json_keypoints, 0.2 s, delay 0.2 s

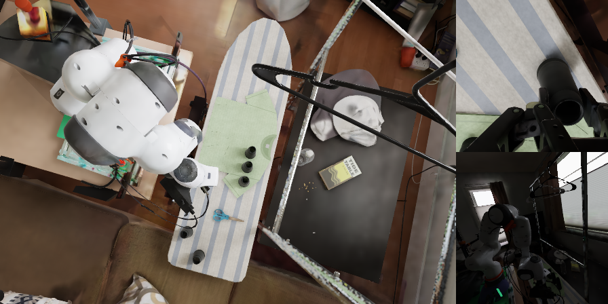R 296 -161 220, 0 0 -100, -85 53 -1, 33. Camera 435 -202 1425, -5 15 -99, 95 30 0
{"arm": {"points": [295.5, -160.5, 340.0, 318.4, -174.9, 220.2, 273.6, -146.8, 219.9]}}

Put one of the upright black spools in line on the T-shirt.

{"arm": {"points": [307.6, -116.2, 374.5, 314.5, -123.4, 254.5, 300.1, -109.5, 254.5]}}
